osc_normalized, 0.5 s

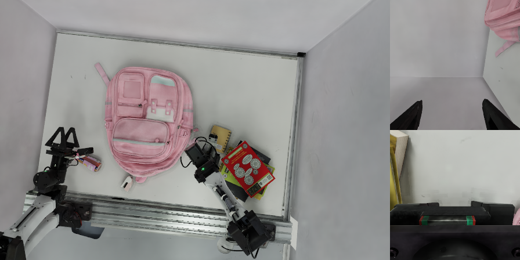R 302 -175 23, 23 -6 -97, 19 98 -2, 50. L 344 361 207, 99 -10 3, 3 0 -100, 78. Camera 357 -126 1174, 4 1 -100, 10 -99 -1

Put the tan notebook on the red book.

[0.002, -0.001, -0.008, 0.004, 0.008, 0.000, -0.05, 0.000, 0.000, 0.000, 0.000, 0.000, 0.000, -0.66]
